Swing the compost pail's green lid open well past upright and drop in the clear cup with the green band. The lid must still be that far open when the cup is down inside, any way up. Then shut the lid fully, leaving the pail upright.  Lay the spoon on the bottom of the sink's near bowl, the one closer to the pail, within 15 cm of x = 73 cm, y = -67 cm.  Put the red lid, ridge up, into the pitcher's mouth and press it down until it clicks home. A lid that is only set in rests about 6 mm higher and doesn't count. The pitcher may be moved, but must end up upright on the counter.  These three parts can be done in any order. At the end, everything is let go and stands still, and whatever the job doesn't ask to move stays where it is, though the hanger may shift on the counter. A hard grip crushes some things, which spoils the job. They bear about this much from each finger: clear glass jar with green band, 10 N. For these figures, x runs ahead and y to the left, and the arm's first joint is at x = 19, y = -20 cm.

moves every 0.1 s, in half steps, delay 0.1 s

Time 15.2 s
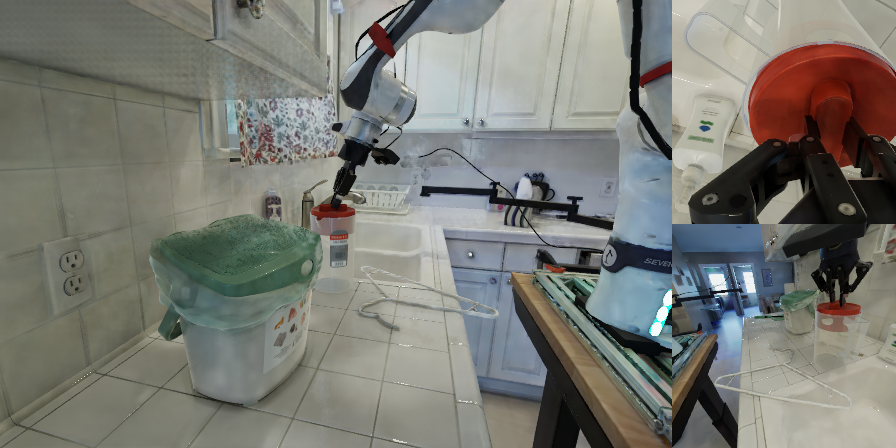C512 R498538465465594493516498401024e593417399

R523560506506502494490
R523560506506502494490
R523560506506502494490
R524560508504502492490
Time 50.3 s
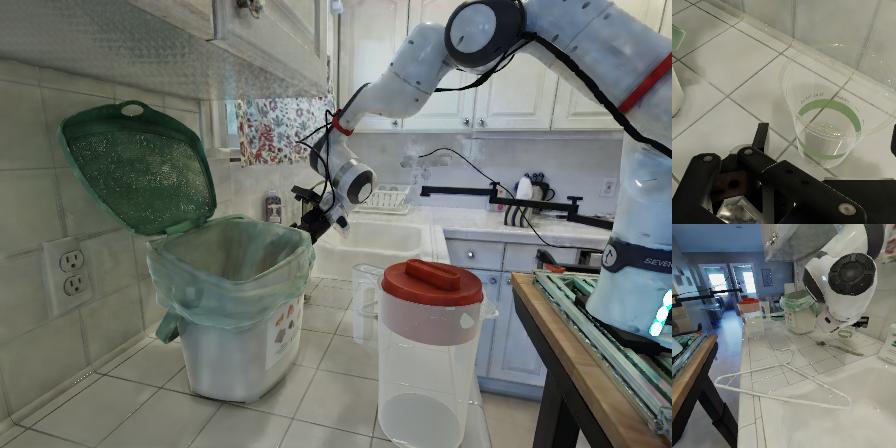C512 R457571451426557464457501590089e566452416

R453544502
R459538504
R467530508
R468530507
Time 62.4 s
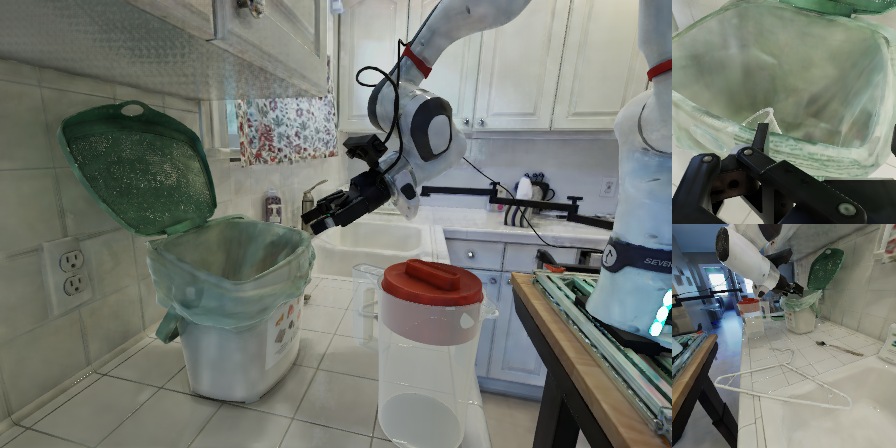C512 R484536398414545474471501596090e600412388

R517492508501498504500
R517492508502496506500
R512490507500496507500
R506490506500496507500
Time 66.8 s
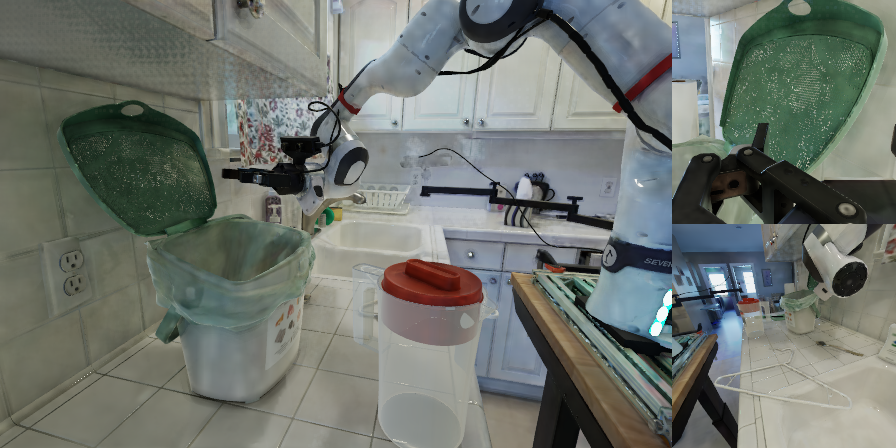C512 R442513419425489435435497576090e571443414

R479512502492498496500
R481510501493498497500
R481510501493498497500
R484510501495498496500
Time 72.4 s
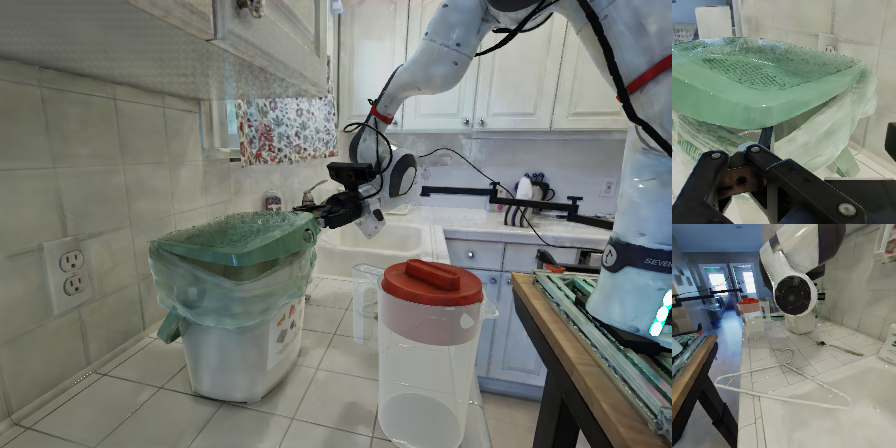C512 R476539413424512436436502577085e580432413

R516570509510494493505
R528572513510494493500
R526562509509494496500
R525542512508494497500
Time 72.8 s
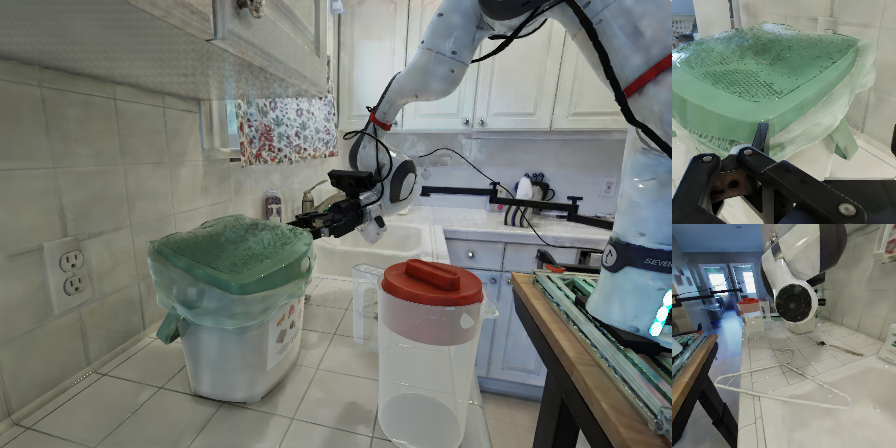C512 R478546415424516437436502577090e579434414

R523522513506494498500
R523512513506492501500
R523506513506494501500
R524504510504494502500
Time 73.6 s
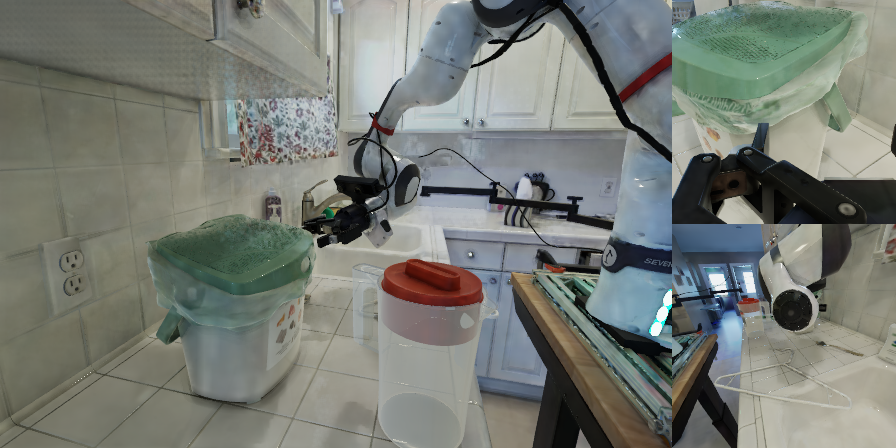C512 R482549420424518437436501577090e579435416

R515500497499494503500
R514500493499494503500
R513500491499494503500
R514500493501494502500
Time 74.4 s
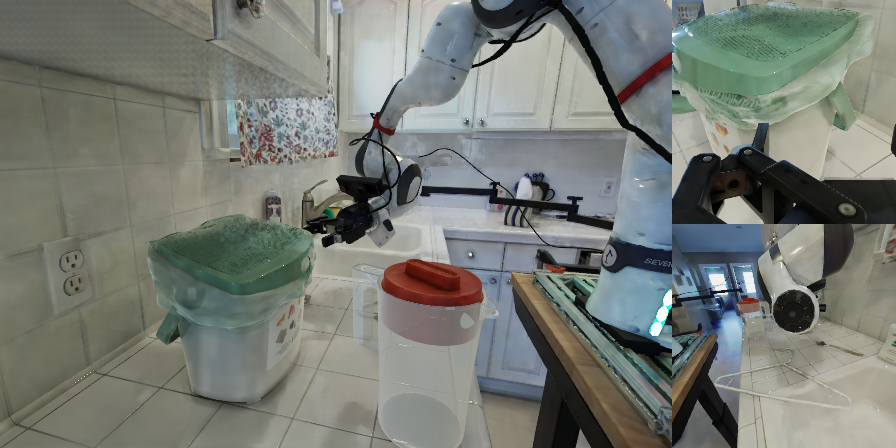C512 R484548420426518435434501575090e579435416

hold
hold
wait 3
R512498504507498496500
R529498507514496488500
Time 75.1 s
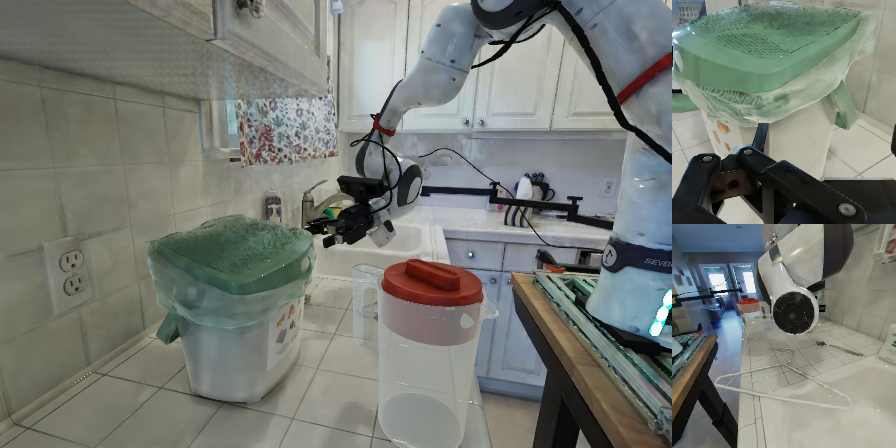C512 R484549419426518435434500575090e579435416

R549496513525492480490
R566492519536490471490
R574486517543488467486
R578480515545490463494
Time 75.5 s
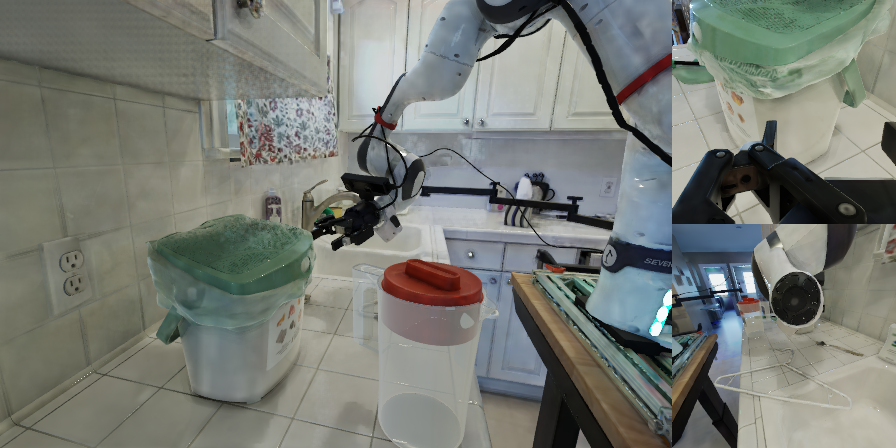C512 R493551423434533433428496570078e582431414

R571486515544492461489
R564494517544492461495
R552508520545492463489
R542520527546492464494
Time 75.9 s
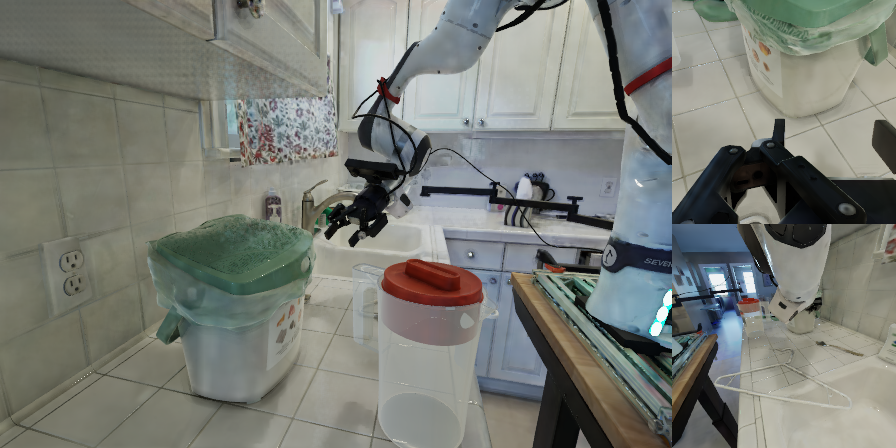C512 R502551426447558438422494562067e588423407

R528532531545492467495
R520538537545492467500
R511546541546492469490
R501550545548492470490
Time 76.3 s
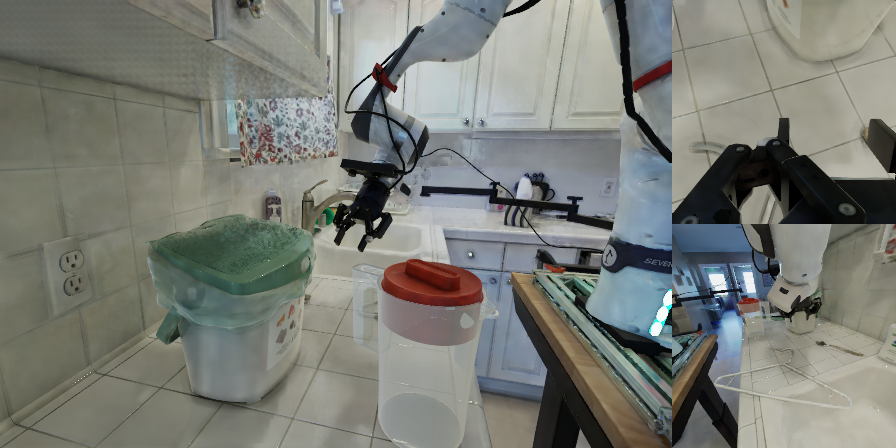C512 R508558431462578450416494554059e588421402

R489556551549492472493
R479564555549492472500
R470568559550490474492
R460568563549486476492
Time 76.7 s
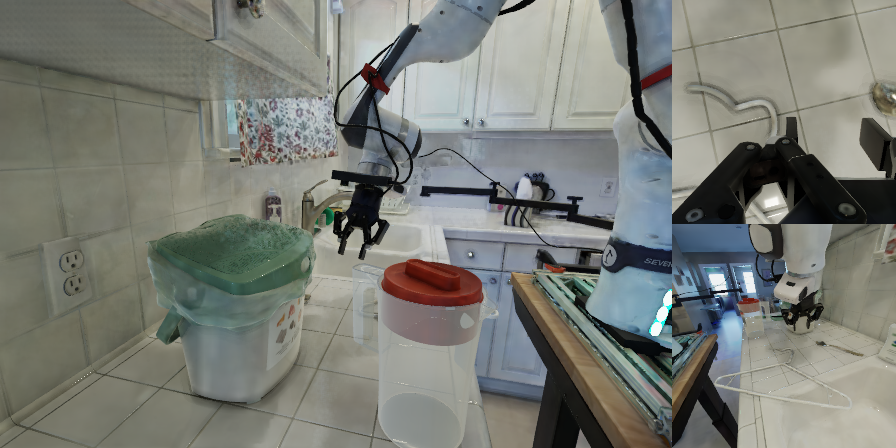C512 R509566437477592467411494546050e583423398

R449562563549482479494
R441556563547478483500
R429544562543472488494
R422536560540468492494
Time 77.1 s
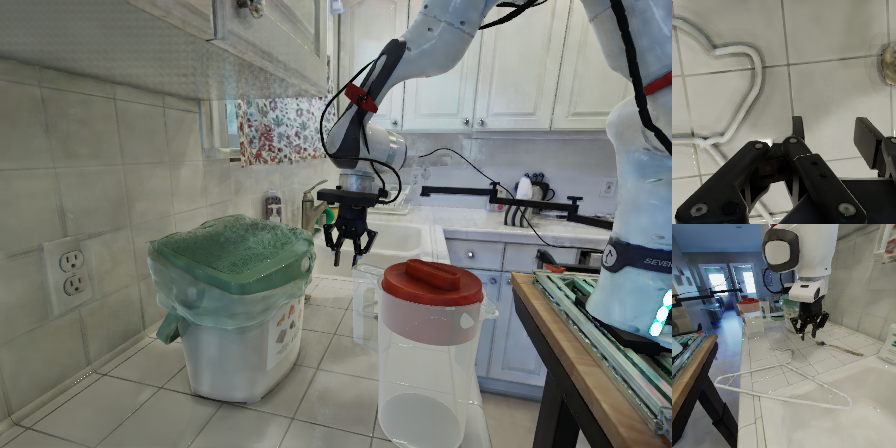C512 R505574445491598486405496531042e574430395

R413522556537462497500
R405510552532460500500
R400498545527454504500
R401490540522452507500
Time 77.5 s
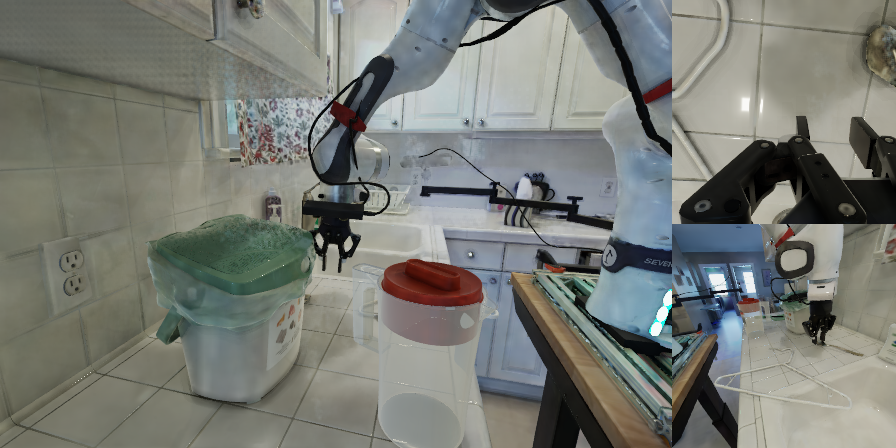C512 R495577451495600498401495510037e568436394

R420488532517464508500
R426488526514468507500
R434490523512470507500
R436490519510472508500
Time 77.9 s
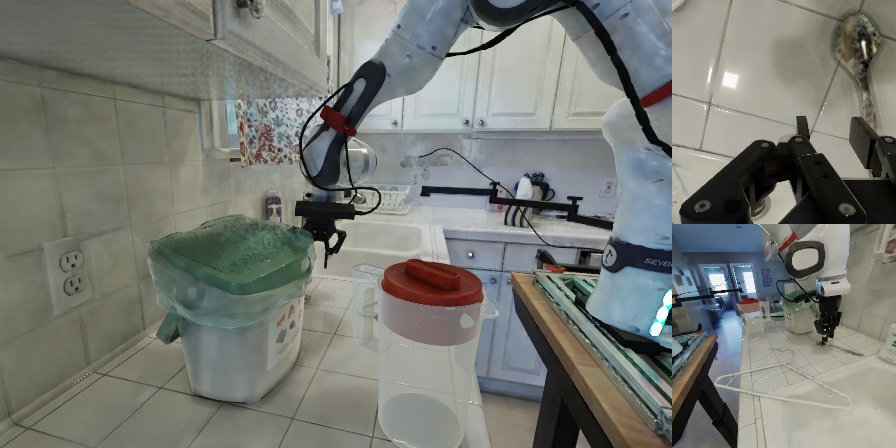C512 R487576454494600504400494492037e565440394

R442492517509474506500
R451494514507482507500
R455494511504484507500
R457494507504486507500
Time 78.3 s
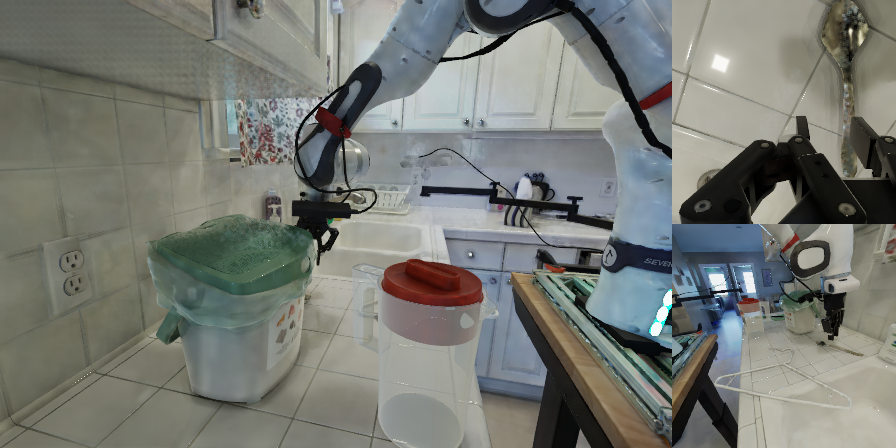C512 R483575456493600506402494482037e564442394

R456492506504486507500
R456492506504486507500
R455492504504484507500
R459494504502488506500
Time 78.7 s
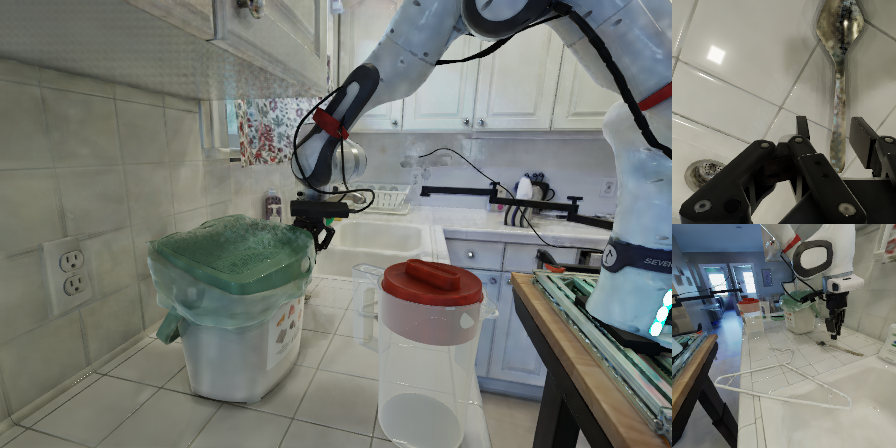C512 R480575457492599507403494476037e563443395

R465494502502492506500
R471496500502496506500
R474496498502496506500
R474494498499498506500
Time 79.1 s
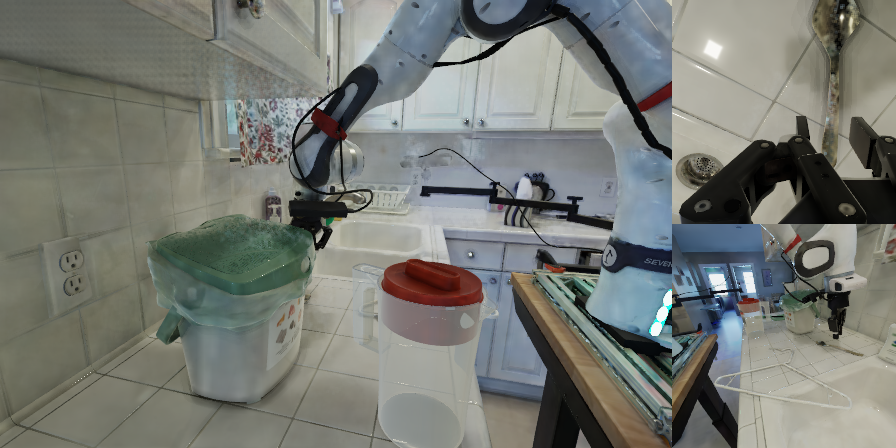C512 R479575458492599508404494473037e563444395

R474494498500498507500
R478494500
R484498501
R491500501
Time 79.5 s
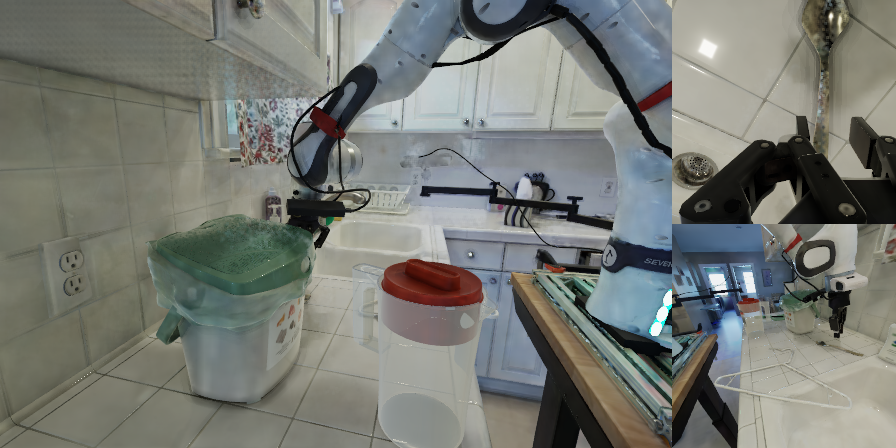C512 R476574458489599508404492472037e563444396

R496502501
hold
hold
hold
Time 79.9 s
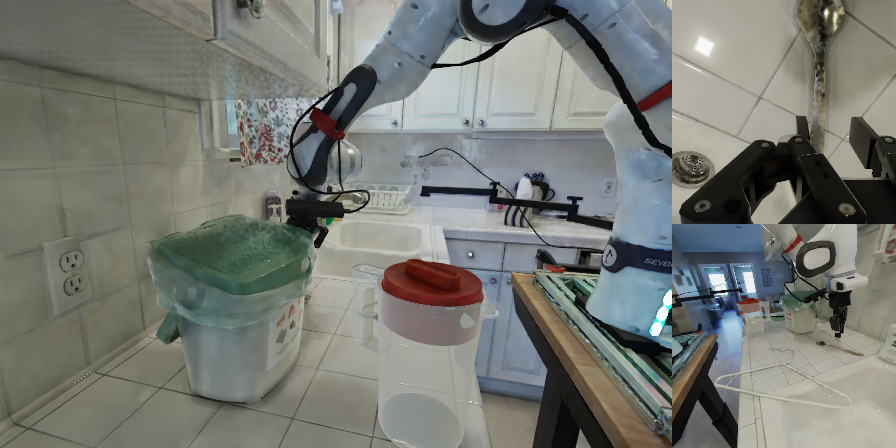C512 R476574458489599508404491472037e563445396

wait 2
R494520502500498500500
R488542503500494500500
R484558506
R484566508
R483562511
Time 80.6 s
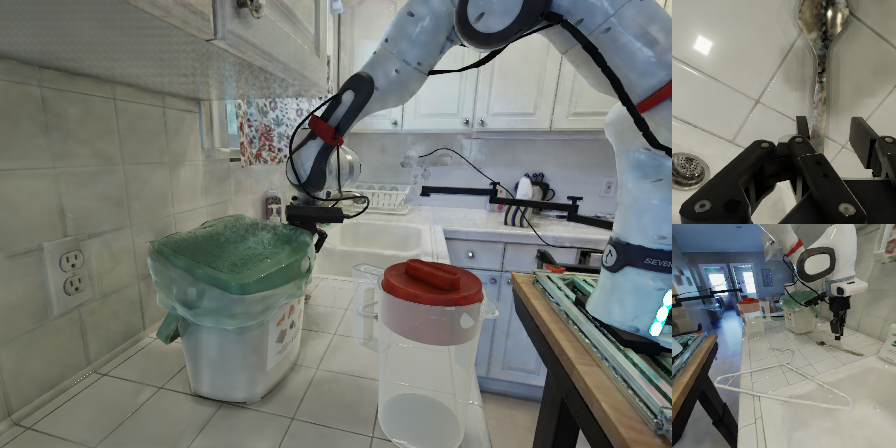C512 R475580458489599508405492470037e561448397

R486544507
R484532506
R488524503
R489520502
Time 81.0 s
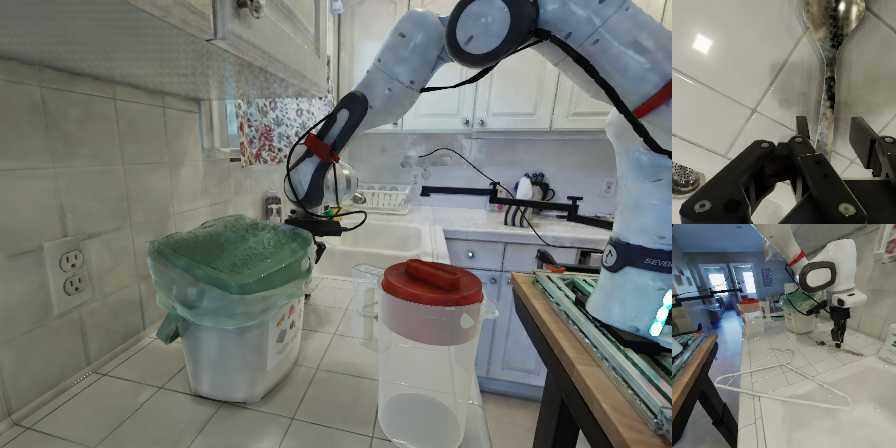C512 R474586459489599508405492470037e559453399

R491520501
R491520501
R491520501
R491522501
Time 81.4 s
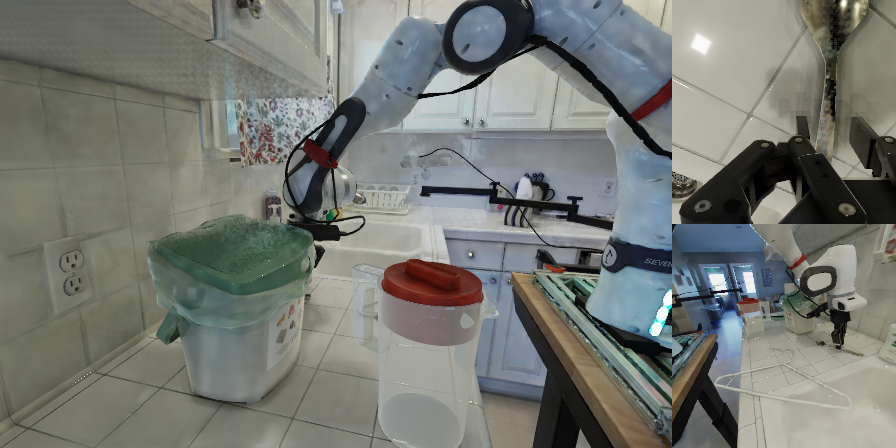C512 R473589459489599508405492470037e558456399

R494516502
R494510502
R496506501
R494502499
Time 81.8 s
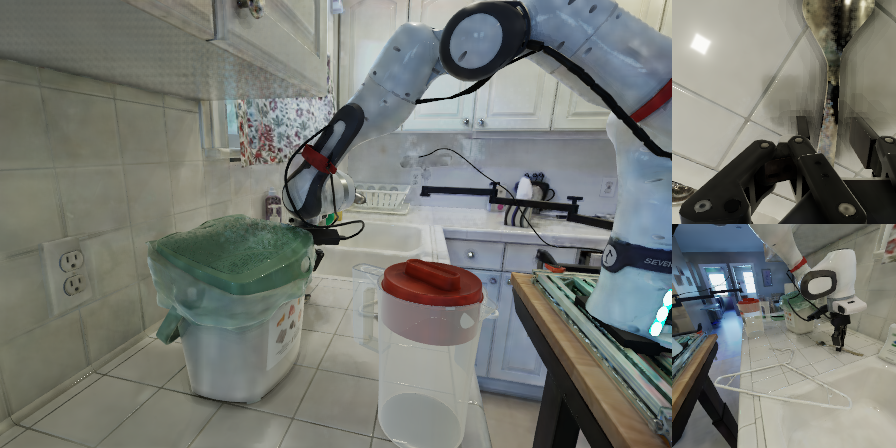C512 R473591460489599508405492470037e557457400

R496500498
hold
hold
hold
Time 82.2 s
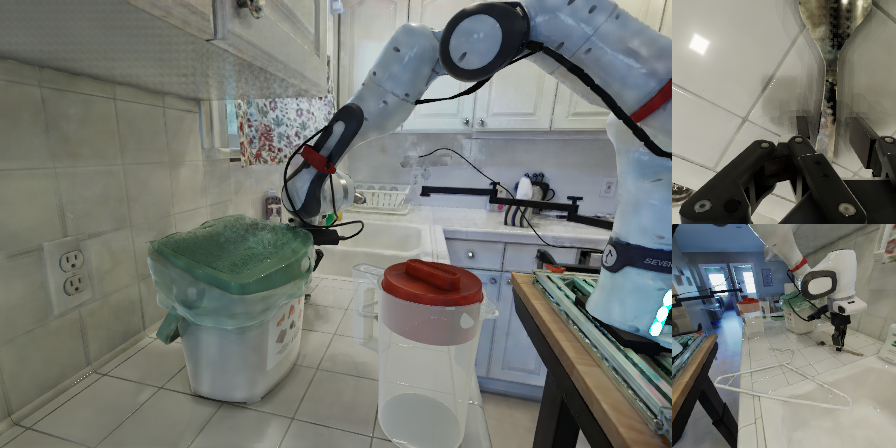C512 R472591460488599508405491470037e557458400

hold
R500500500499498498463
R500500500499498498463
R500500500499500498466
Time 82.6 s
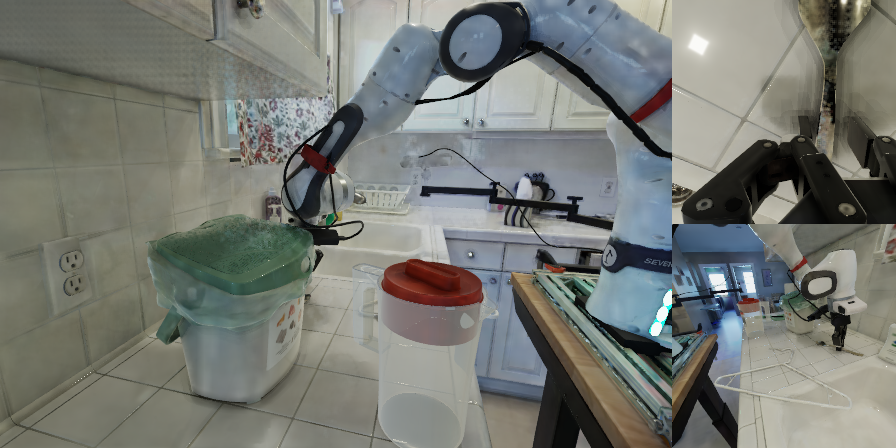C512 R472591460488599508405491469025e557458400

R502500499499500498476
R502500499499500498485
R503500498499500498488
R506476501499500498488
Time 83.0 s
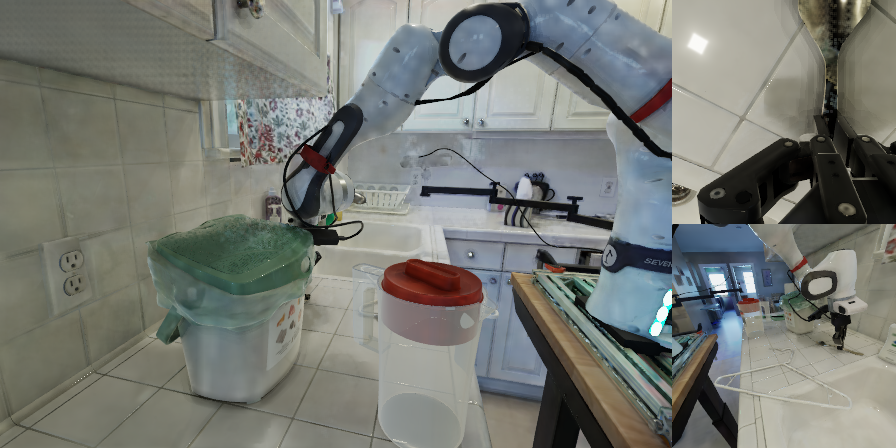C512 R472591460488599508405491469012e557457400

R507452503499498498488
R523440523499488498490
R543432543499476496490
R551440543499476496490
R568448551498472494490
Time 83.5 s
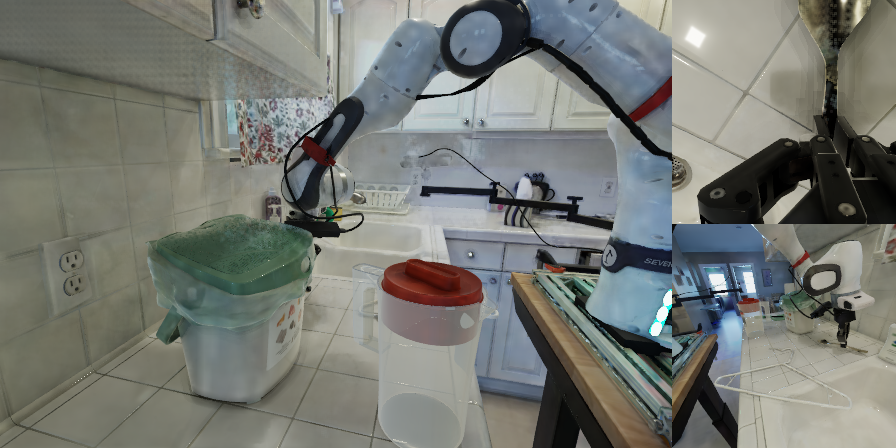C512 R473585465487599507408491462012e559455403

R576456548498468494490
R576462545498464494490
R580462547498462494490
R580462550498460494490
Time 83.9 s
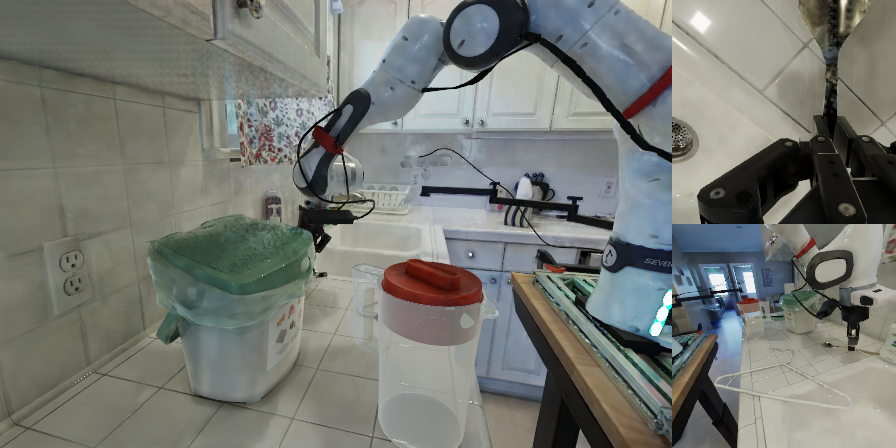C512 R481582476487599505415492448012e563451409

R576462545500462493490
R576462545500462493490
R576464545500460493490
R573468540498462494490
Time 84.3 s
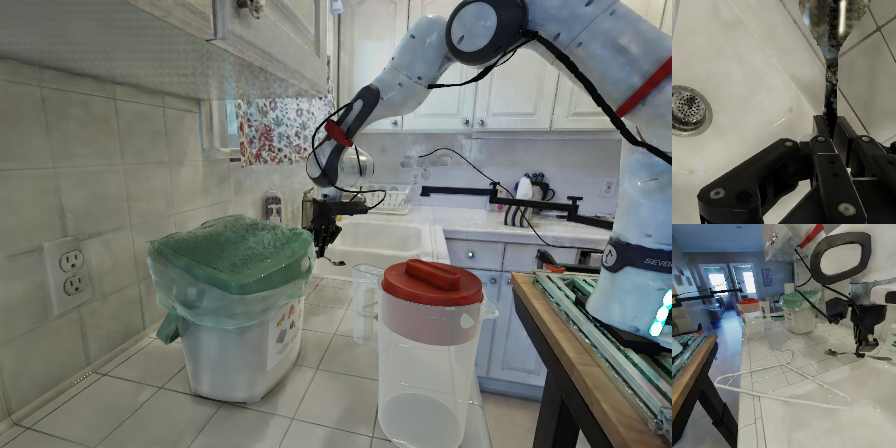C512 R490578486488599503426493433012e568449416

R575472543498460494490
R578474548498458494490
R571478544498462494490
R572486546498460494490
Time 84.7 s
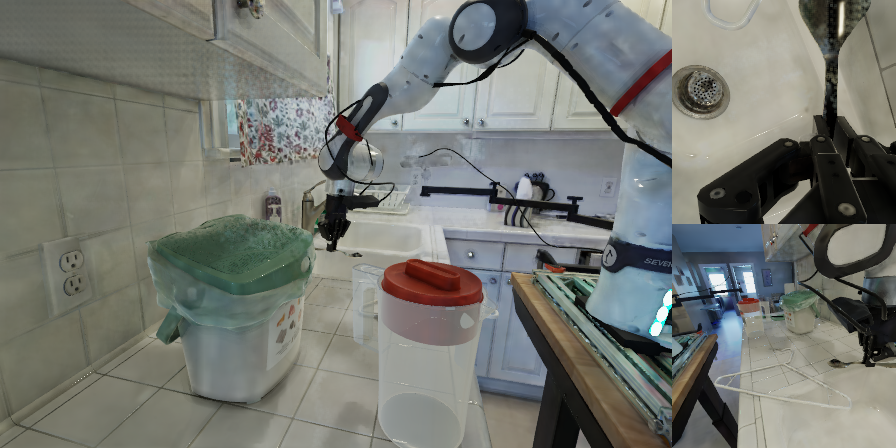C512 R499577495489599500439493421012e573447422

R570492547498458494490
R558496540499462496490
R559504545499460498490
R560514546500456500490
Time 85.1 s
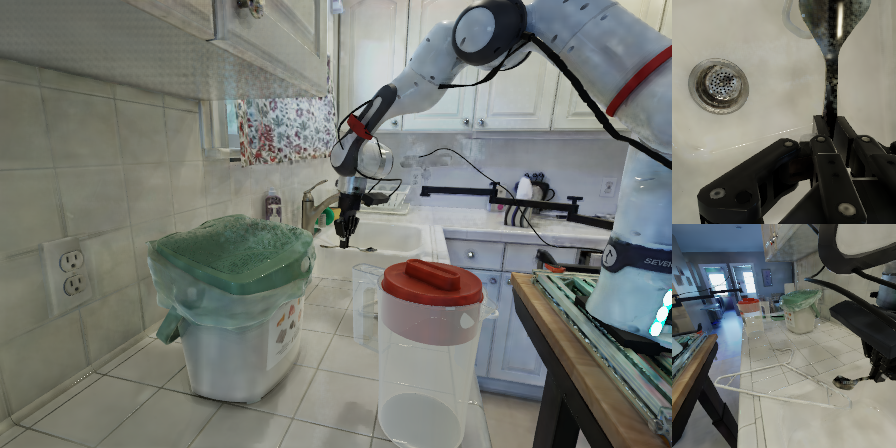C512 R509577503489599497455492411012e578447428

R550516539500462500490
R555526542501460502490
R557534546501458502490
R543528536501464502490
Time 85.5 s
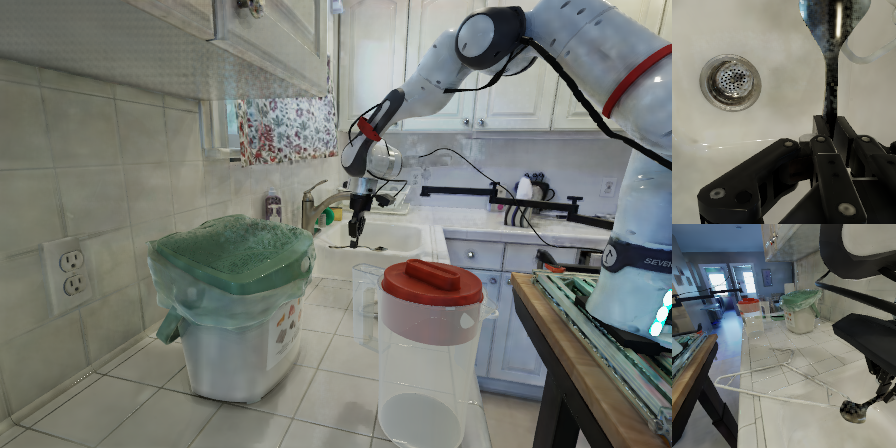C512 R517580509487599494474491404012e583449434

R546538539502464503490
R546548539501462504490
R542548537502464503490
R538564535502470503490
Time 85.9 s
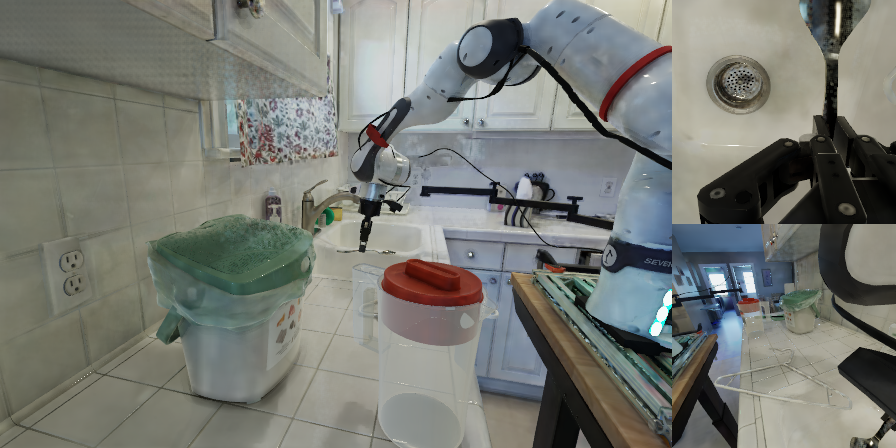C512 R524586515485599492491490401012e587453440

R532578529501474502490
R525588527503476501490
R513568520503482501490
R506574516504488499490
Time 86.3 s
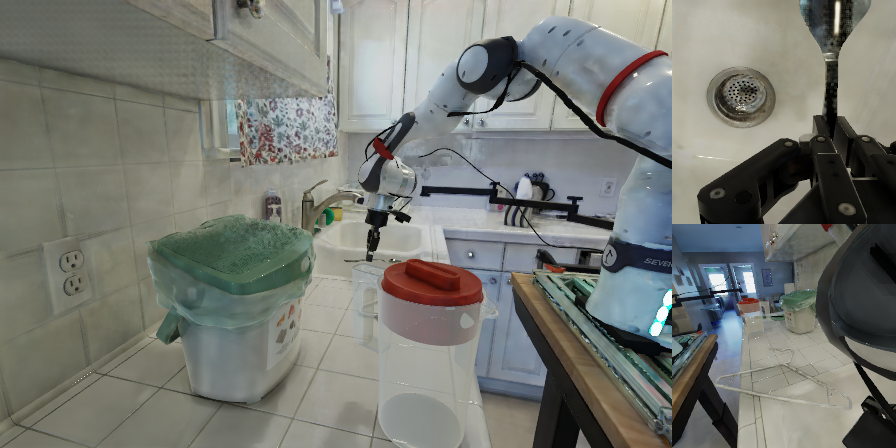C512 R530597518484598488502489401012e590460445

R500578514506494498490
R497590514506496498490
R496572512506496498490
R497578514506496498490
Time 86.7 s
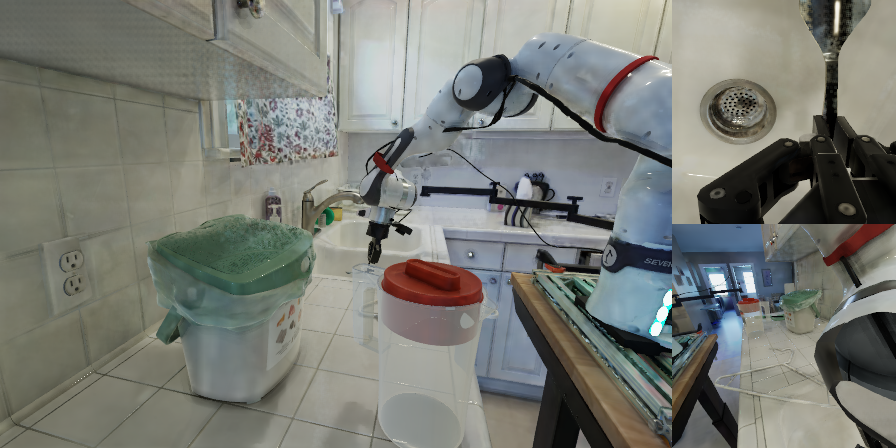C512 R531607518484598487504488401012e589469447

R498582516506496498490
R500592517508498497490
R498572518508498497490
R497578517509498499490
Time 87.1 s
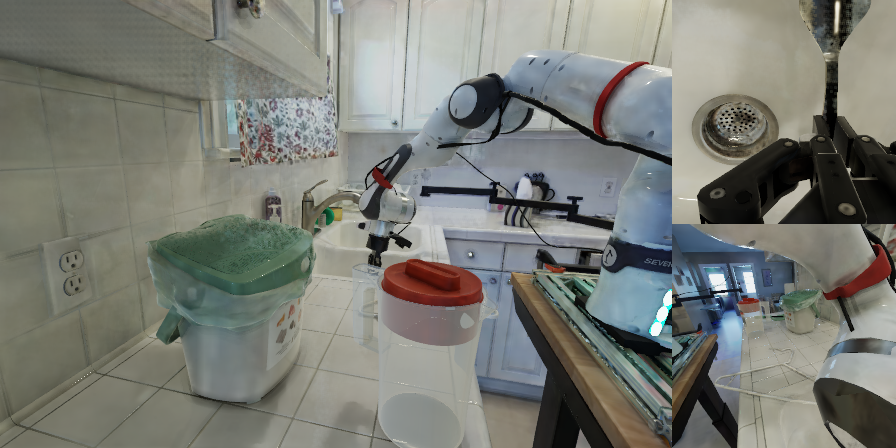C512 R531619518484598487504488401012e589479449

R497574517507496500490
R497572517506496498490
R497566517506496498490
R496558515506498498490
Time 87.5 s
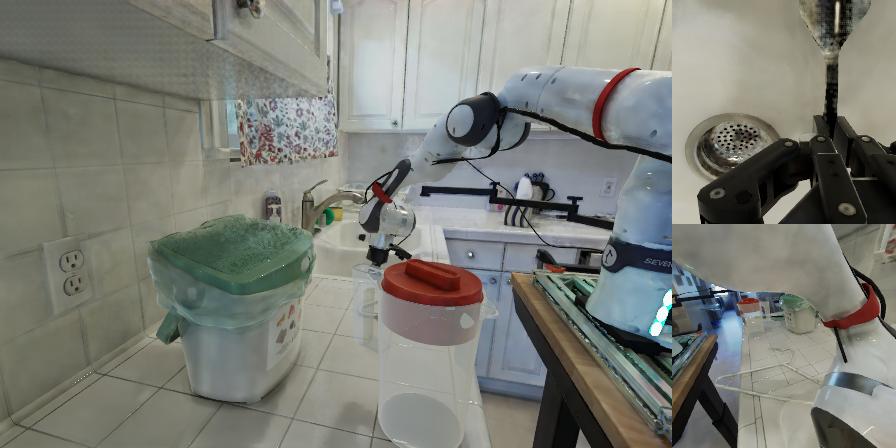C512 R531628519484598488504488401012e589488449

R496540512506498498490
R495532511506496498490
R495526511506496498490
R495524511506496498490
